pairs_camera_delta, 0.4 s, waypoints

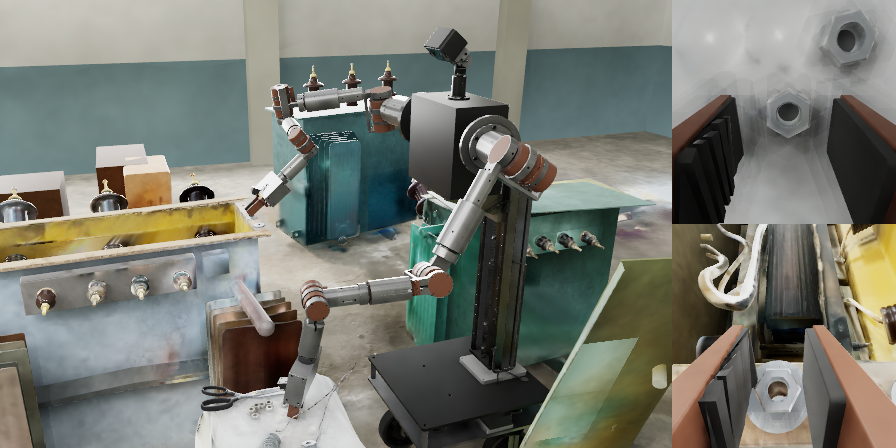R -288 -47 2153, -72 70 -2, -34 -32 88, 20. L -99 450 1566, -20 90 38, 23 -34 91, 36. Camera 978, 0 -94 -34

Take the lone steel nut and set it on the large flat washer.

R: position x=-1 y=+3 z=+2 rotation rx=-0.2 ry=-0.1 rz=-0.1 grip=-4 | L: position x=+0 y=+1 z=+1 rotation rx=+0.0 ry=-0.4 rz=-0.2 grip=-1
